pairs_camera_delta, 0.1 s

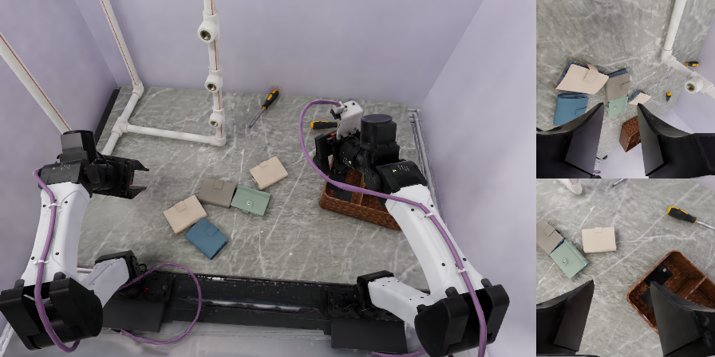R 150 -62 813, -42 -36 83, 88 -39 27, 72. L -330 0 847, 8 -2 100, 16 -99 -4, 44. Camera 910, 2 -52 -85

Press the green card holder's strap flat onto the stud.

R: position x=+39 y=-6 z=-5 rotation rx=+0.8 ry=+4.0 rz=+6.5 grip=+1 | L: position x=+0 y=+0 z=+0 grip=+1
